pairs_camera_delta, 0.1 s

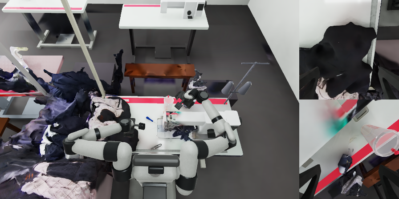R 246 27 1230, -10 43 90, -74 -64 22, 89. L -138 227 1195, 2 53 85, -5 85 -53, 89. Camera 1349, 0 -52 -85

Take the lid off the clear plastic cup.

R: position x=-11 y=-31 z=+35 rotation rx=-1.9 ry=+4.3 rz=+9.1 | L: grip=-1
